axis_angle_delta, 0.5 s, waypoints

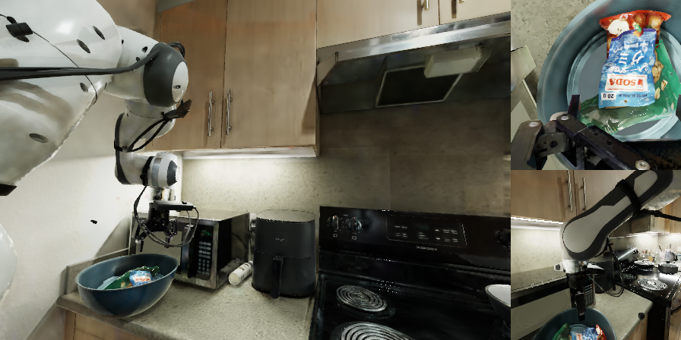R 536 302 184, -8 0 -100, -95 29 8, 89. Camera -25 -299 424, 93 37 7, 37 -93 3

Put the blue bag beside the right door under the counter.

position: 0.1 1.2 -0.1; rotation: 0.50 0.77 0.40 5.0; gripper: 8.8
